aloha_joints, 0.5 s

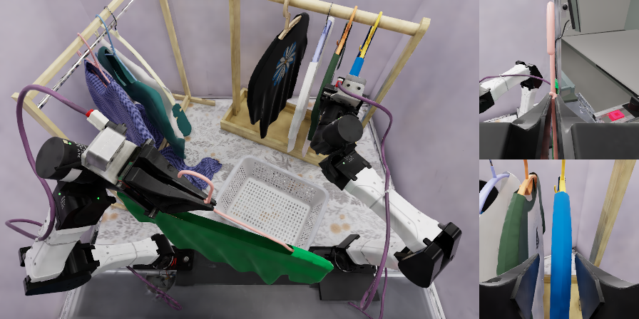R joints 38 69 67 26 61 -23, 341 -231 459, 89 -42 21, -43 -90 2, 42. L joints -58 54 98 -16 48 -22, -30 87 607, -33 -89 31, -94 34 -1, 5. Camera -177 31 961, 52 2 -85, 2 -100 -1
[-1.018, 0.948, 1.714, -0.272, 0.845, -0.385, 0.05, 0.660, 1.199, 1.172, 0.452, 1.071, -0.399, 0.45]

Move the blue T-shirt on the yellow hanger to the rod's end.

[-1.018, 0.948, 1.714, -0.272, 0.845, -0.385, 0.00, 0.531, 1.216, 1.115, 0.448, 0.923, -0.265, 0.46]
